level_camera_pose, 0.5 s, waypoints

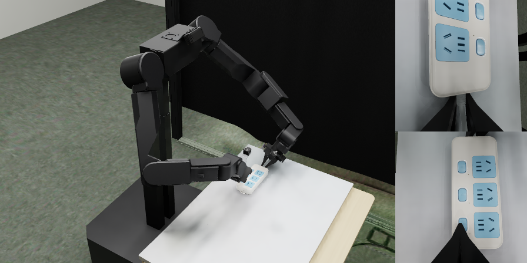R 179 1165 1358, 29 85 43, 82 1 -57, 0. L 286 1193 1471, -57 81 -17, -75 -42 51, 11. Base. Camera 1209, 0 56 83, 100 0 0
R545791590529585543582501443000 L571798618443581483425458551011 B500500500

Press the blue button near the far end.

R540788581534580550582501443000 L571798618443580483425458551000
